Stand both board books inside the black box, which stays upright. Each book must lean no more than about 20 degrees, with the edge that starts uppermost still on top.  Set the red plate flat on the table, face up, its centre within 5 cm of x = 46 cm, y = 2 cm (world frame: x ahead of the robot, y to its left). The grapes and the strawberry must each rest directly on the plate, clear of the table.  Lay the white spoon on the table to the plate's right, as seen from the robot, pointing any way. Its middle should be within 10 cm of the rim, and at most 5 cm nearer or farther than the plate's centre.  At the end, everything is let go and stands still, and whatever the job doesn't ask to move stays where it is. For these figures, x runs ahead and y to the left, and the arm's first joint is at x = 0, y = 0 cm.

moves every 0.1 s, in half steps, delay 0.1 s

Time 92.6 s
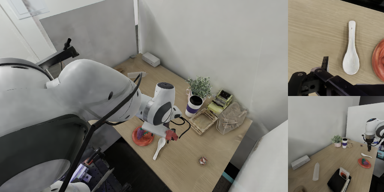C551 R521685319500596472413514547088e453544276

R504504502
R504504502
R504504502
R504504504
R502504504
R502504504
R502504504
R502504504
R502504504
R502504504
R502502504
R504502504
R504500504
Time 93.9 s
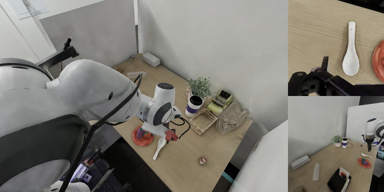C551 R521685319500596472413514547088e453545276

R504500504
R504500504
hold
hold
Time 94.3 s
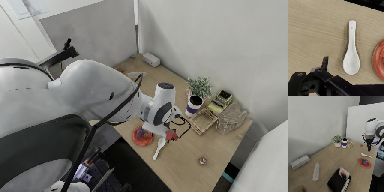C551 R521685319500596472413514547088e453545276

done
